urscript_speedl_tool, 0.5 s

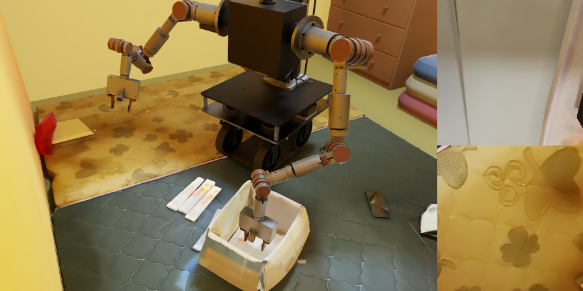R -467 851 1566, -20 96 -21, -98 -20 5, 72. L 148 1174 1022, -4 100 2, -82 -5 57, 72. Camera 1210, 0 56 83, 100 0 0

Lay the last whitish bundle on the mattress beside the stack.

speedl(in_tool([0.000, 0.000, 0.000, 0.00, 0.00, 0.00]), a=5) # right
rq_move(2) # right
speedl(in_tool([0.003, -0.051, -0.002, 0.00, 0.00, 0.00]), a=5) # left
rq_move(0) # left
